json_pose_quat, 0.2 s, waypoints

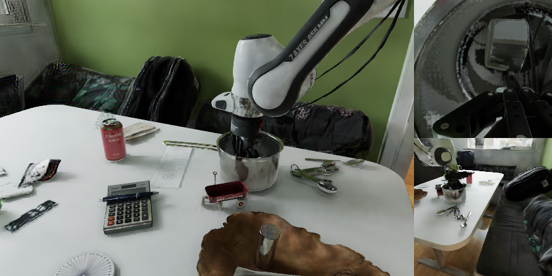R 679 83 28, 8 -3 -100, -91 40 -9, 2. Camera 229 581 424, 70 -58 -42, -64 -77 -1
{"arm": {"position": [0.679, 0.083, 0.028], "rotation": [0.026, -0.547, 0.836, -0.036], "gripper": 0.002}}

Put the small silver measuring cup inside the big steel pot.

{"arm": {"position": [0.683, 0.082, 0.027], "rotation": [0.032, -0.551, 0.832, -0.048], "gripper": 0.000}}
